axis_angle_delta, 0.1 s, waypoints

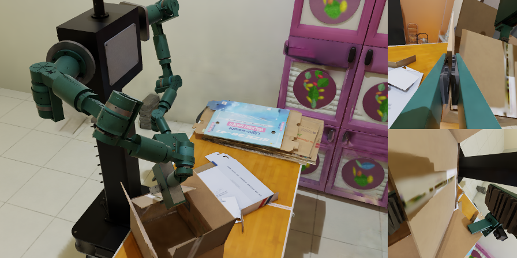R 325 -330 252, -49 41 -77, -57 51 64, 80. L 348 -155 228, 68 -68 -28, -61 -74 30, 4. Camera 789 -1239 1211, -29 77 -56, 94 35 0

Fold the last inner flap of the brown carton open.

right position: -1.0 0.9 2.7; rotation: -0.49 -0.87 -0.08 2.3
left position: 0.4 0.4 -0.1; rotation: -0.25 -0.33 0.91 0.7; gripper: 0.0
